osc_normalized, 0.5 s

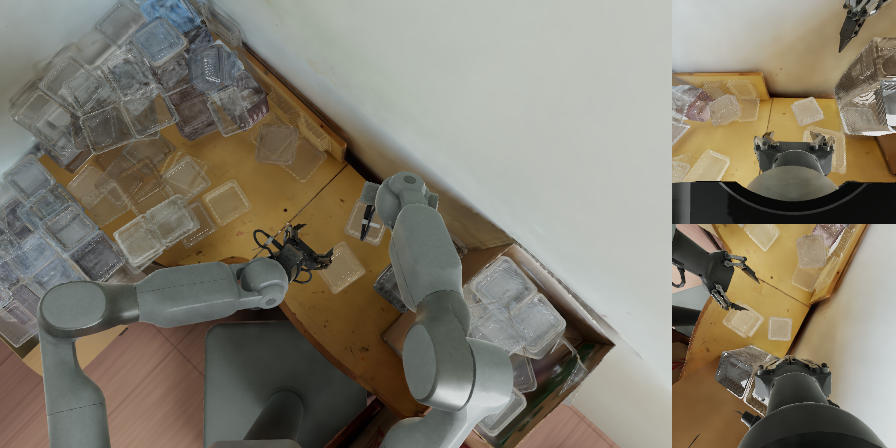R 549 -323 236, 8 -8 -99, 95 -29 10, 0. L 510 -138 131, 45 -38 -81, -67 -74 -3, 89. Camera 346 -172 1479, 14 -1 -99, -2 -100 0

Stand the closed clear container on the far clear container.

[0.000, 0.000, 0.000, 0.000, 0.000, 0.000, 1.00, 0.288, 0.176, -0.037, -0.075, -0.091, 0.235, -1.00]
